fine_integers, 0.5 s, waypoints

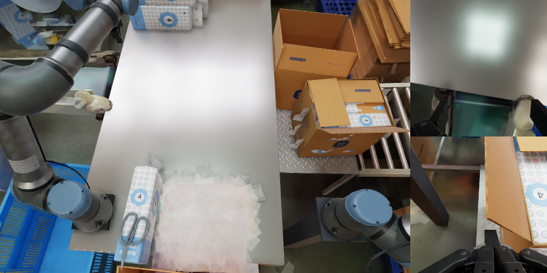R 327 -800 418, -3 65 -76, 100 5 0, 1. L 659 402 595, 0 0 -100, -99 -15 0, 88. Camera -201 27 1415, 44 2 -90, 3 -100 -1
32737,-80020,41834,-17621,-18560,-6500,68,65950,40164,59508,-23857,20407,-42,8760

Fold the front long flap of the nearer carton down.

35742,-79854,42757,-17664,-18557,-6390,23,65951,40162,59522,-23855,20400,-51,8760
